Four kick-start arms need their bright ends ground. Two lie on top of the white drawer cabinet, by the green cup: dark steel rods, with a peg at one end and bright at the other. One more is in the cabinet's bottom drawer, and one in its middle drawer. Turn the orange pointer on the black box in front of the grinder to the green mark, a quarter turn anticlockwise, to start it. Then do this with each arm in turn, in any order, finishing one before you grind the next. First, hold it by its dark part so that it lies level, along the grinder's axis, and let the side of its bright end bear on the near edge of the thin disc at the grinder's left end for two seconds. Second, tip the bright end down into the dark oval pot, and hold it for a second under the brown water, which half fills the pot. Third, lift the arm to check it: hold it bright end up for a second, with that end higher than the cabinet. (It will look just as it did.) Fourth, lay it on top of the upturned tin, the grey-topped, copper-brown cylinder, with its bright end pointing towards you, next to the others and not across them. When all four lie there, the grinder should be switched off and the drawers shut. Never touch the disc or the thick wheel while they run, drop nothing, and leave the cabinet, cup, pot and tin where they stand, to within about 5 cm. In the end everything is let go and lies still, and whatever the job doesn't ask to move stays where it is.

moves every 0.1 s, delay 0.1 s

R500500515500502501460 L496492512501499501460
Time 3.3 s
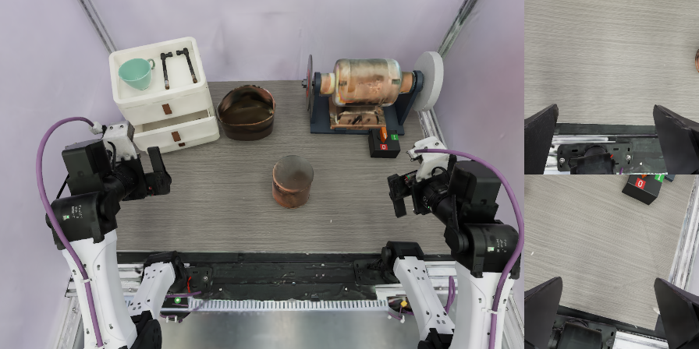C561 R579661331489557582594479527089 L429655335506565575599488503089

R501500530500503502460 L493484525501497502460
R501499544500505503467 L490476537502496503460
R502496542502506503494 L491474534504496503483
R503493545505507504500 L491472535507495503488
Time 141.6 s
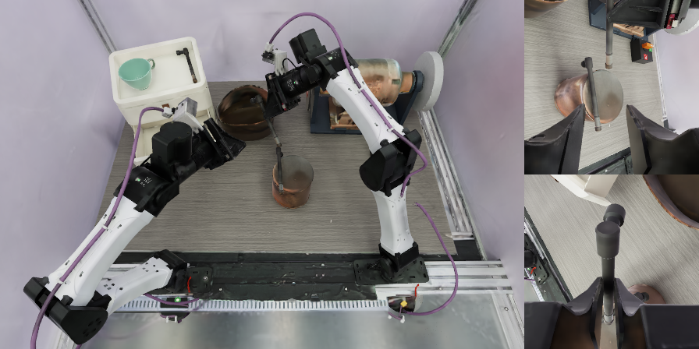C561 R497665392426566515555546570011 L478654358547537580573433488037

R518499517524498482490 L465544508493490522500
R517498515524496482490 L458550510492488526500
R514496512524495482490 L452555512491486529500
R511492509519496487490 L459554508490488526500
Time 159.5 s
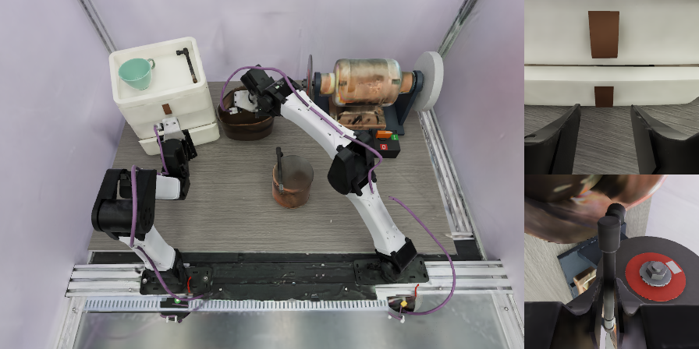C561 R509687419502576565505435576011 L423711399478528593597498524046

R500504501 L499513492494499501500
R500504501 L499506496497499500500
R500504501 L499503498
R500504501
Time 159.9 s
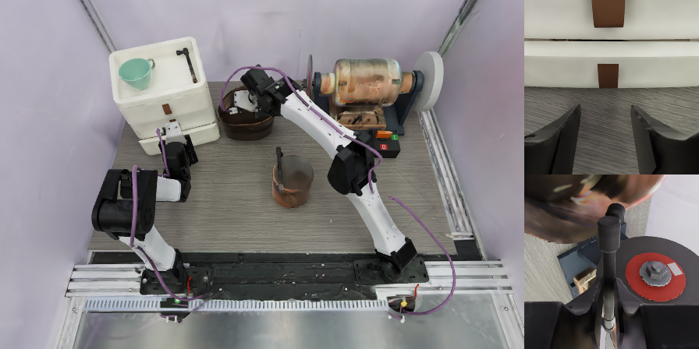C561 R509687419502576565505435576011 L423714396476533592597500525046

R500504501
R500504501 L500498501
R500504501 L500498501
R500504501 L500498501
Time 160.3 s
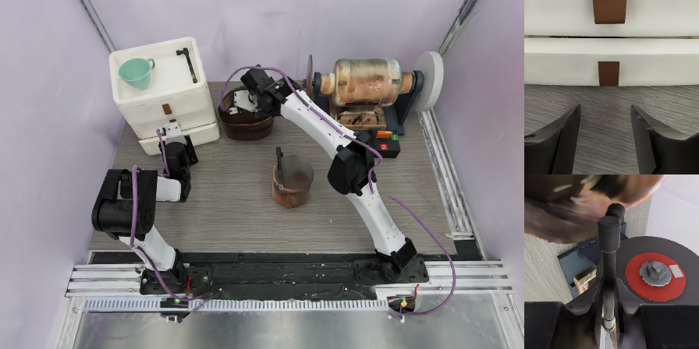C561 R509687419502576565505435576011 L423714396476533591597500525046

R500504501
R500504500 L500498501
R500503500
R500504500
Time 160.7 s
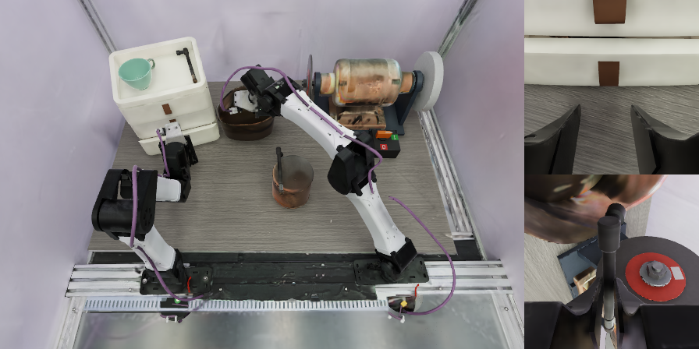C561 R509687419502576565505435576011 L423714396476533591597500525046

R500503501
R500503500 L500498501
R500503500
R500502500
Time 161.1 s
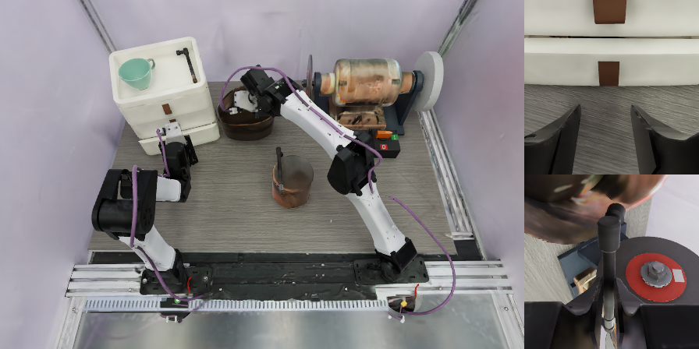C561 R509687419502576565505435576011 L423714396476533591597500525046

hold
hold
hold
hold
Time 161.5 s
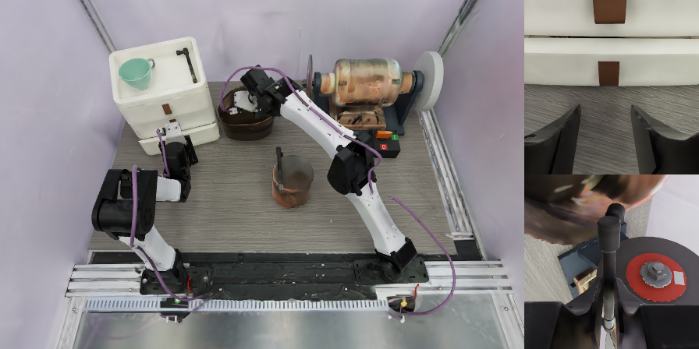C561 R509687419502576565505435576011 L423714396476533591597500525046

hold
hold
hold
hold
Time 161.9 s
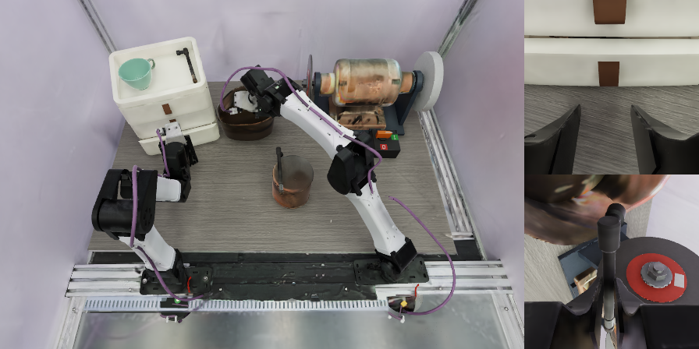C561 R509688419502576565505435576011 L423714396476533591597500525046

hold
hold
hold
hold
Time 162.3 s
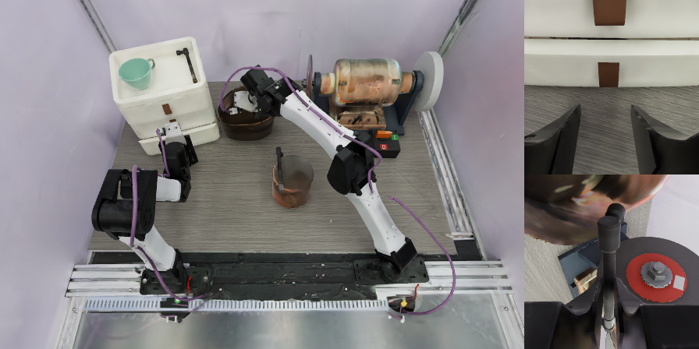C561 R509688419502576565505435576011 L423714397476532592597500525046

hold
hold
hold
hold
